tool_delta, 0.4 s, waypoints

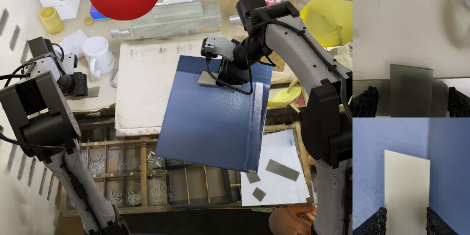R 62 677 522, -48 87 10, 22 1 98, 37. L -377 788 583, -3 91 40, 100 -1 9, 61. Camera 816, -7 86 51, 100 8 0

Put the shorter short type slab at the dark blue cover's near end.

R497500501501499501463 L500500500500500500499
